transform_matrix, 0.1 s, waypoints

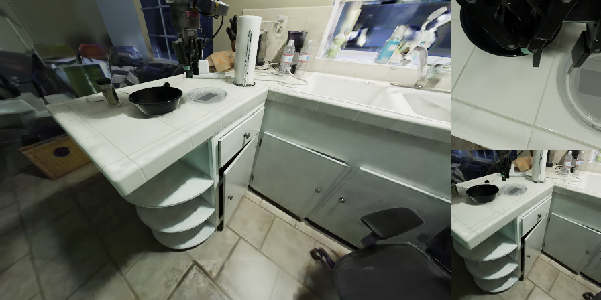R 699 -292 121, 1 0 -100, 95 -31 1, 39. Camera 160 -410 236, 77 0 -64, 2 -100 2
matrix: 0.308 0.951 0.011 0.699 0.951 -0.308 -0.003 -0.292 0.000 0.012 -1.000 0.121; gripper: 0.039

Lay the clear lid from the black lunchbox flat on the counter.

done
